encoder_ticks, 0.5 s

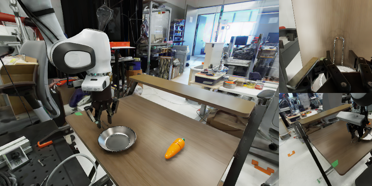R joints 33 30 -15 -135 24 163 85, 476 122 33, 0 0 -100, 100 3 0, 46. Camera 276 -330 356, 60 70 -37, 76 -65 1
2424,2393,1877,507,2324,3900,3013,46

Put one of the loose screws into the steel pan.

2358,2145,1884,273,2429,3885,2773,29
